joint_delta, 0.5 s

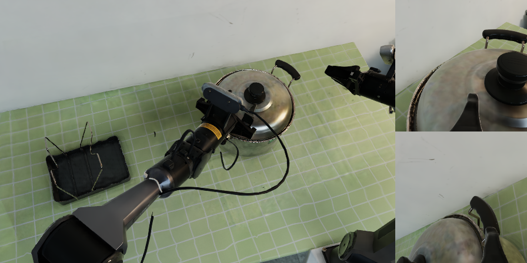R joints -40 103 -60 85 65 -72, 412 -397 192, 80 49 -34, 8 -65 -75, 41. L joints -49 112 -75 -3 -15 3, 380 -139 204, 62 -71 -32, -75 -66 1, 61. Camera 22 52 831, 44 -11 -89, -24 -97 0

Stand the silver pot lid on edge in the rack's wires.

R500500500500500500501 L494504486499489505501
